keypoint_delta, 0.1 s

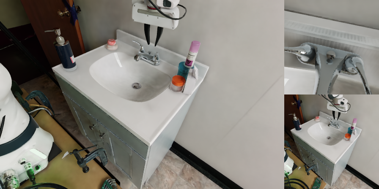R 68 314 657, 5 100 6, 90 -2 -45, 30. Camera 453, 4 72 70, 100 -5 0

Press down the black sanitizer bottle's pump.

R462478483499501497506498491
